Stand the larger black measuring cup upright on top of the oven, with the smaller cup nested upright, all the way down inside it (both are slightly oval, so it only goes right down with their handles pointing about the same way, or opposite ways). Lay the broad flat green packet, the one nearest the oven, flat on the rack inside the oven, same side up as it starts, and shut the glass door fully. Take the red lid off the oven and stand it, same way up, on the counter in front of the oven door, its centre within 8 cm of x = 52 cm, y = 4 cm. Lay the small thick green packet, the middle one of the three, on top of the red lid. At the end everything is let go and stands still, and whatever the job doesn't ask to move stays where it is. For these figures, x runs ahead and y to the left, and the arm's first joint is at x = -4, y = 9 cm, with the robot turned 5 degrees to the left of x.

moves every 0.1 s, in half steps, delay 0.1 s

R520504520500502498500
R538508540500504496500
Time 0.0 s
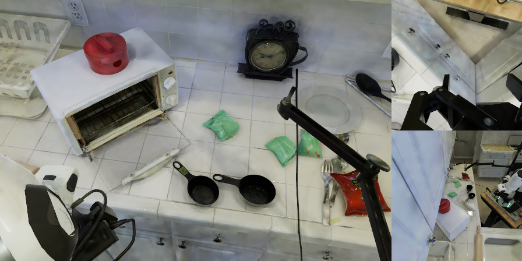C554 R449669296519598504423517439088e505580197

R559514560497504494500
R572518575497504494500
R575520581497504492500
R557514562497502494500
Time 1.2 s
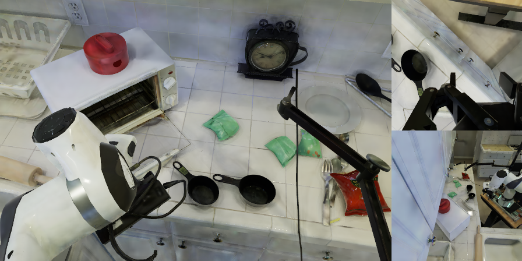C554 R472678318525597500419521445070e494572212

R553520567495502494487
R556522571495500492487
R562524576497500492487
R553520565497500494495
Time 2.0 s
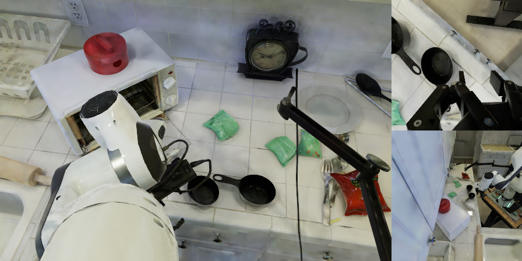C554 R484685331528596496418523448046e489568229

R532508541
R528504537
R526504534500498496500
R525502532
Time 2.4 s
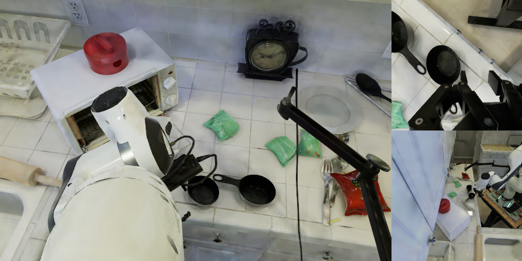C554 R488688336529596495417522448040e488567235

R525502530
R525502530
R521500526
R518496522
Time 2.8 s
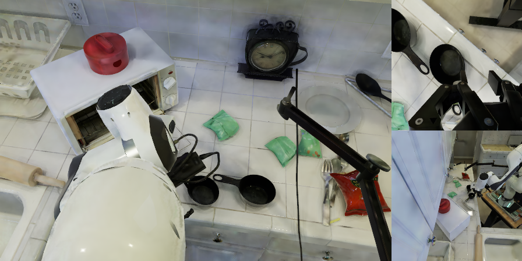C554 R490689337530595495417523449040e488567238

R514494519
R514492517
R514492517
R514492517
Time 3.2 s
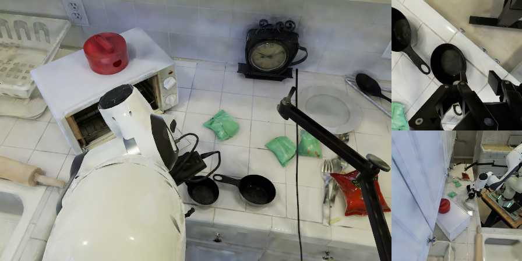C554 R490689338530595495417523449040e488567239

R512494515
R507498509
R502500504
hold
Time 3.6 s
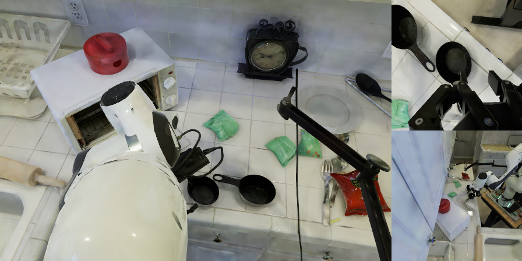C554 R492689340531595495418524447040e488567239

hold
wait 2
R506520499
R512544499
R520562496
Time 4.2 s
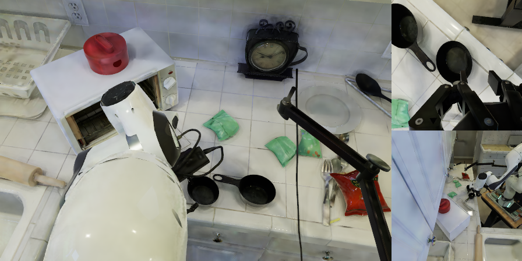C554 R492689341531595496419524447040e488567241

R523576492
R521570488
R515560488
R511548489
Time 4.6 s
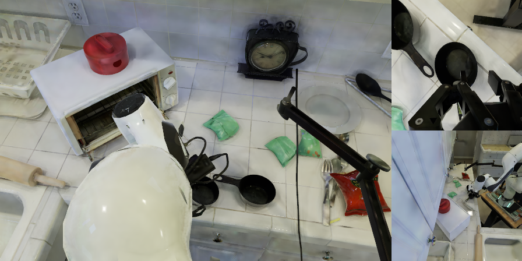C554 R495699341531595495419523446040e487568247

R509540489
R507528489502506498500
R503516488502506498500
R499508490504506500460
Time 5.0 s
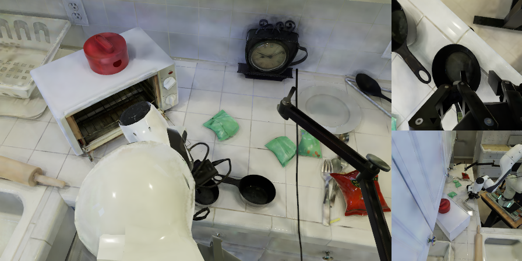C554 R497704341531595495420523445040e487568251

R499504490504506500460
R499504490504508500462
R499504488504508500472
R499502488502506500481
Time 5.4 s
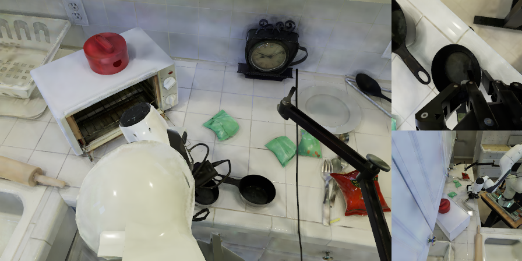C554 R497704341531595495420523445020e487568251

R499500492502504500490
R499498494
R499498494
R499498494
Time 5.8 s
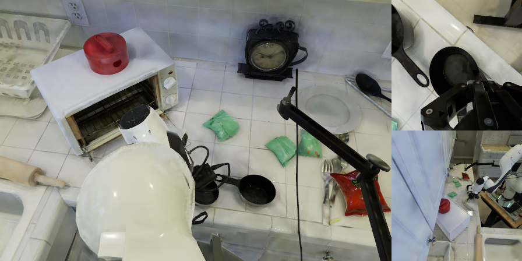C554 R497705340531595495418524448003e487568251

R500498496
hold
hold
hold
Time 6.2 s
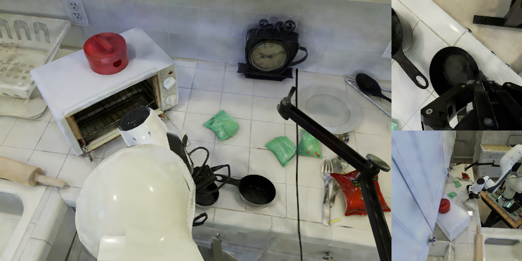C554 R497705339531595495418524448003e487568250

R500468502
R500438502
R518400500498492500498
R534370496498486500498
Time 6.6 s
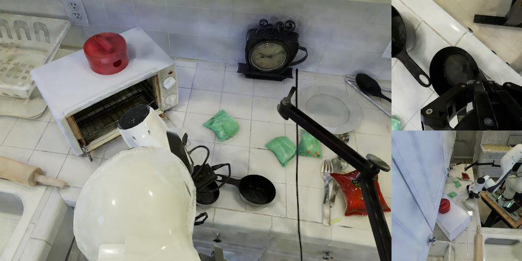C554 R498702340532595496418525448003e488568247

R558394494496476502498
R575428488496470504498
R589466485494466505498
R573490482494470503498
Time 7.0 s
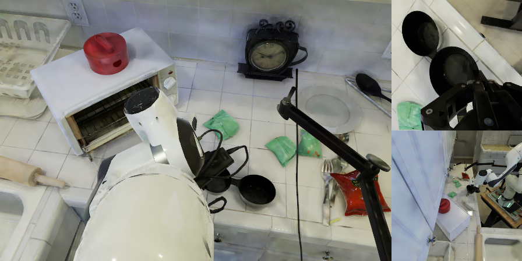C554 R506687340532595500424526441003e490567235

R571502488494468501498
R574504492496464500498
R580504496498462500498
R570502497498468502498
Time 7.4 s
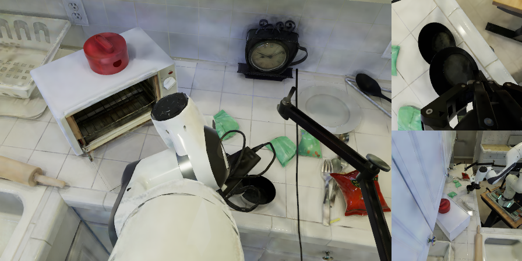C554 R516687338532595502431525432003e492568231

R562500496500472502498
R554498498500474502498
R548498499500474500498
R542498500498478500498
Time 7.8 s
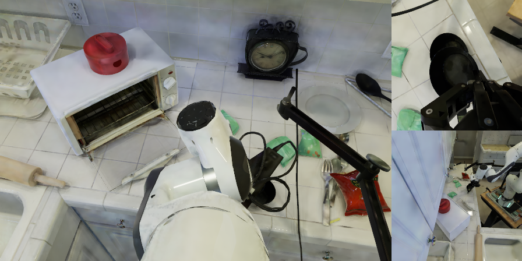C554 R528688336531595507441525423003e493568230

R536498500498480500498
R530498503500484500498
R526498503500484500498
R524498503500486500498
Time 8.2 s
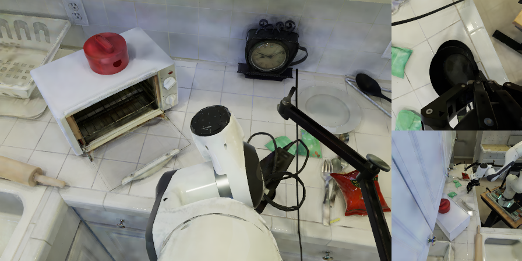C554 R533688336531595508446525419003e494568229

R524498501500486500498
R526498501500486500498
R522498502498488500498
R516498502498492500498
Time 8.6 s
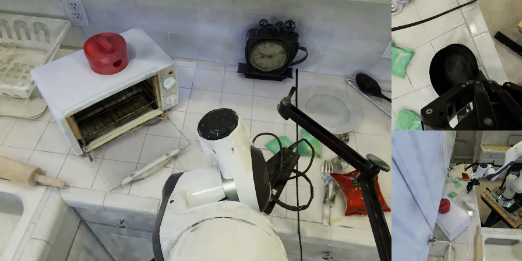C554 R535688336530595510450525417003e495568229

R511496505500492500498
R507496505500494500498
R507496505500494500498
R507496505
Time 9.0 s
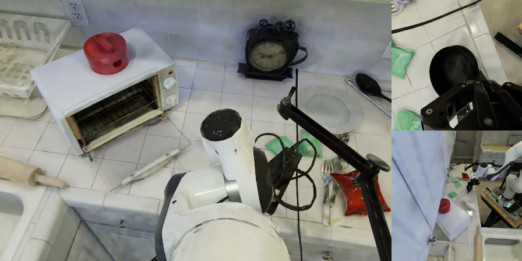C554 R536688336530595510451525416003e495568229

R506496503
R506498503
R504498504
R502498504
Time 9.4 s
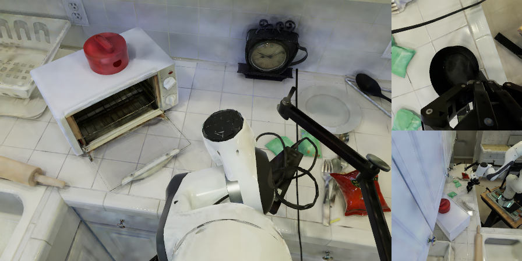C554 R537688336530595511453525415003e495568229

hold
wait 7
R498516500
R498532502
R498544502
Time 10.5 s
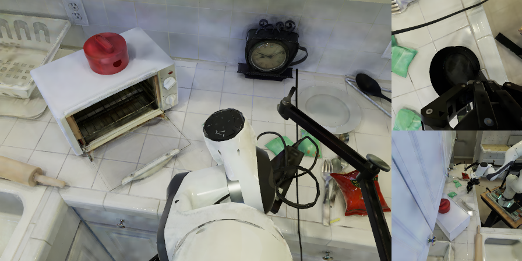C554 R537688336530595511453525415003e495568229

R498552502
R498552500
R500550498
R500546496
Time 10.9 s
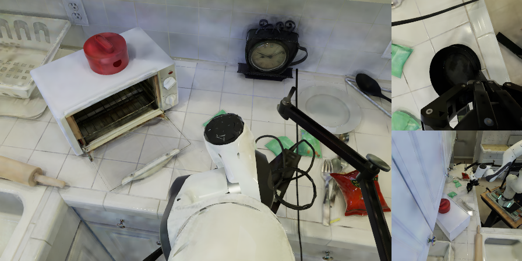C554 R537693337529595510454524415003e495568234

R500546496
R499534494
R499524494
R499514494504504498533
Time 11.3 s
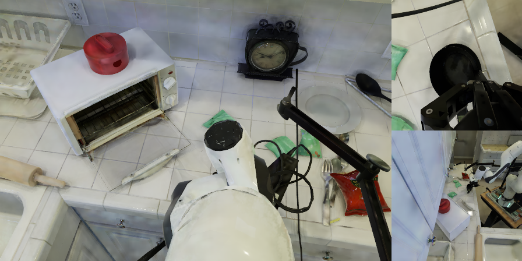C554 R537698337529595510454523414003e495568239

R498508496504504498533
R497506494504504498531
R495506494502504500522
R499520494500502500513
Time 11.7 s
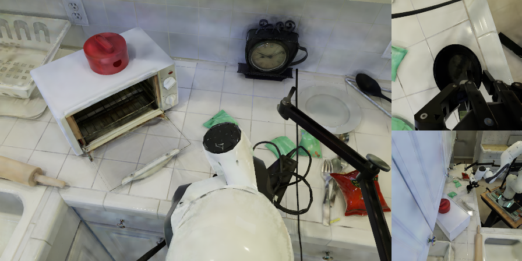C554 R537699337530595511453525415027e495568240

R502530496
R506540497
R508548499
R508536501
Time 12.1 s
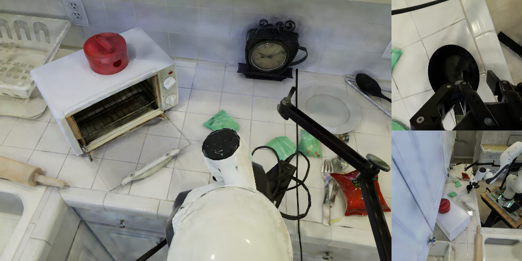C554 R537702336530595511453525415036e495568242

R506524503
R506510503498502500465
R507502505500500500465
R507498505500500500467
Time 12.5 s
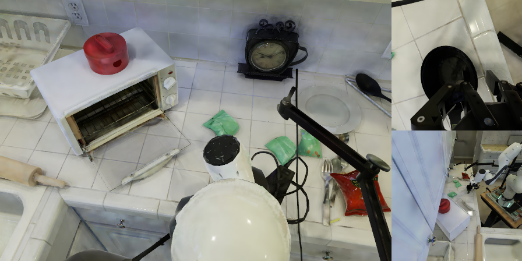C554 R537706336530595510453524415029e495568246

R507498507500500500477
R505498506500500500486
R505498506500500500494
R503498506500500500494
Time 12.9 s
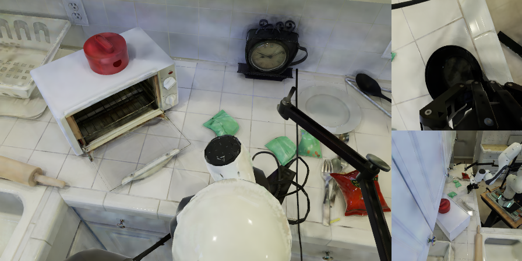C554 R537706336530595511452524416006e496568246

R503498506500500500494
R500498504
hold
hold
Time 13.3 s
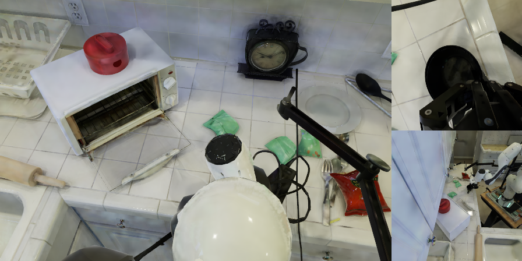C554 R538706336530595511452525416006e496568246

hold
R498484498
R498470498
R498440498
R495412494
R493388493
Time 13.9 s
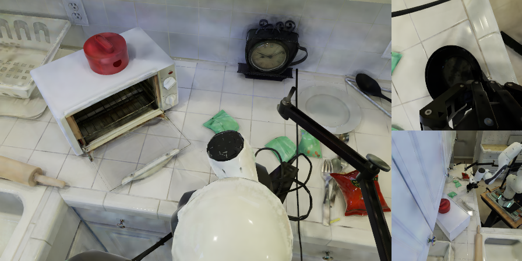C554 R539703337530595511452525416006e496568244

R489374489
R487404487
R484438484
R484472484
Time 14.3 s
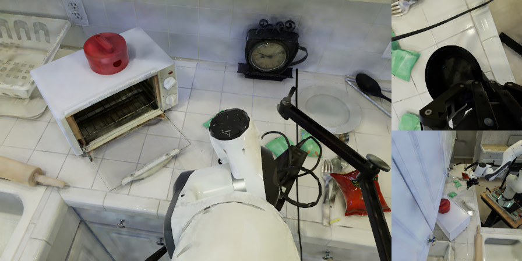C554 R540689338530595512451526417006e495568233

R484490484
R484498486494498501494
R484498486
R487496489
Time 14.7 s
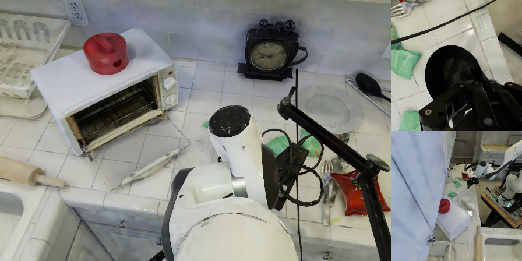C554 R539687338530595511452525416006e495568230

R491496491
R495496492
R497498494
hold
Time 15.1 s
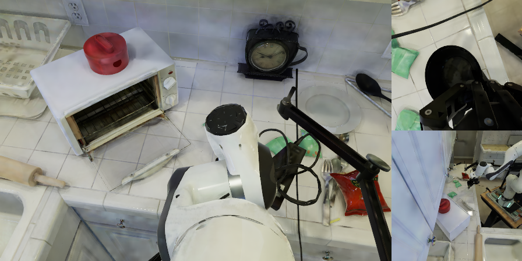C554 R538686337530595510452524415006e495568229

hold
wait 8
R486488518
R469476533
R451462551
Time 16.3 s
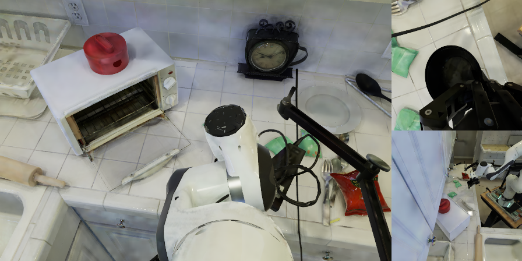C554 R537686337530595510452524415006e495568228

R442452564500498500494
R439448571
R456460557
R456462557
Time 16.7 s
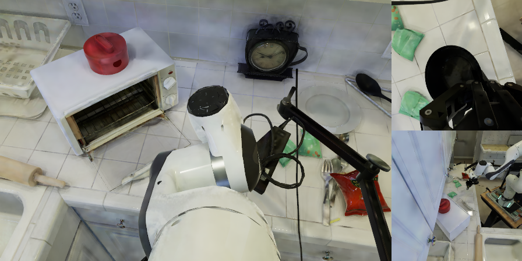C554 R528679344528595512455524414006e494568229

R454464559
R445460566498506498494
R456468559498506498494
R452468561498506496494
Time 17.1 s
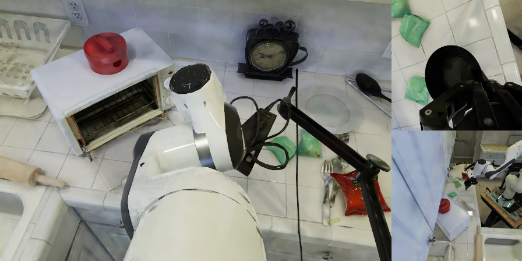C554 R521673350528595512456524414006e493568231

R450468562498506496494
R441462567500506498494
R452470557500506498494
R448470558500506498494
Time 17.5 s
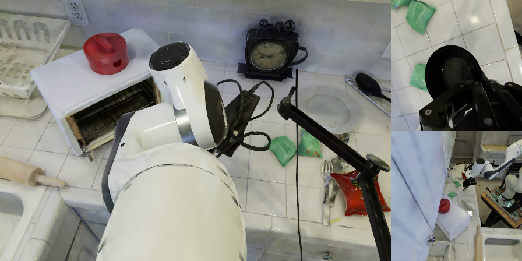C554 R512668357528595512456524413006e492568236

R444468558498506498494
R434464563498506498494
R448472556498506496494
R444472556500506496494
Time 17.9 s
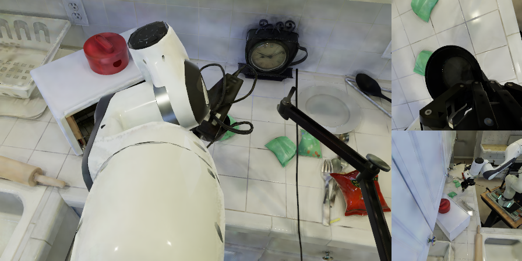C554 R504663363528595513457524413006e491567240

R439474555500506498494
R430470558500506498494
R443474550498508498494
R437474549498508498494
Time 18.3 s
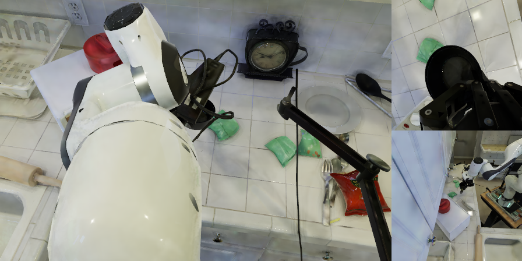C554 R494658369528595513458524412006e489568244

R433476549500508498494
R421474551500506498494
R436480543500506498494
R432482541500506498494
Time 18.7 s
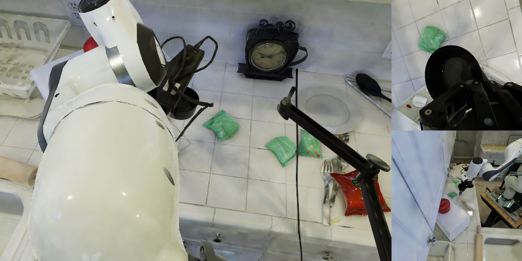C554 R484654373528595513459524412006e487568248

R428482540500508498494
R416480539500508498494
R431484535500508496494
R427488532500506496494
